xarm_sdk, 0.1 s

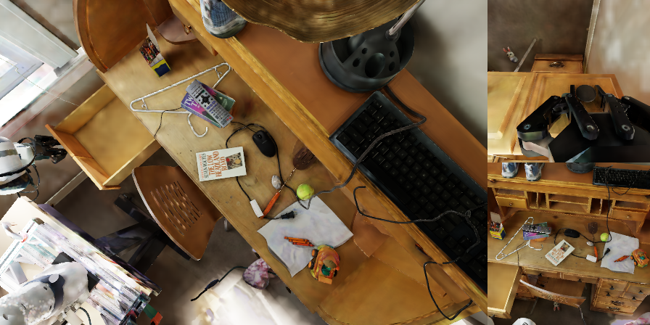R 314 420 58, 46 -11 -88, 21 98 -2, 33. Camera 627 -287 1091, 7 5 -100, 58 -81 0
arm.set_servo_cartesian([314.3, 419.6, 57.5, -178.7, 28.0, 168.7])
arm.set_gripper_position(332)

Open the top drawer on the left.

arm.set_servo_cartesian([293.3, 423.0, 56.8, -179.8, 27.0, 168.1])
arm.set_gripper_position(0)
